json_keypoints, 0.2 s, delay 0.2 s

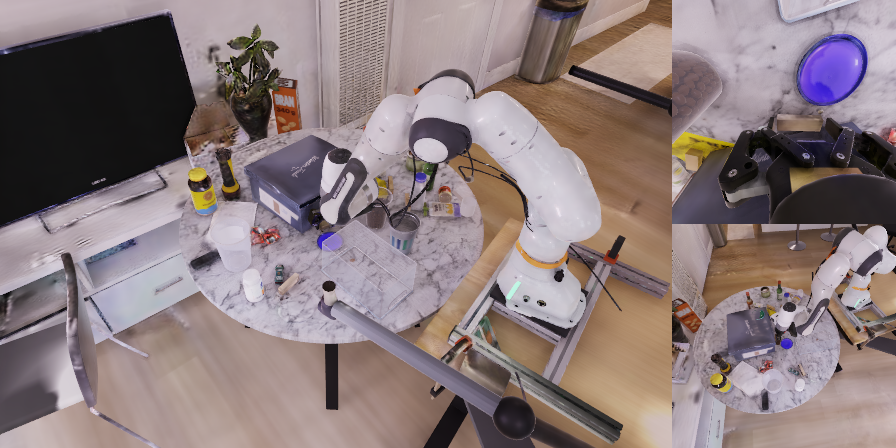R 620 75 11, 21 -10 -97, 39 92 -1, 88. Camera -80 898 1074, 45 -55 -70, -78 -63 0
{"arm": {"points": [594.7, 86.9, 127.5, 599.0, 25.3, 11.3, 641.6, 124.5, 10.4]}}

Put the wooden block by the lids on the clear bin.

{"arm": {"points": [595.8, 85.7, 122.6, 600.1, 24.1, 6.4, 642.6, 123.3, 5.5]}}
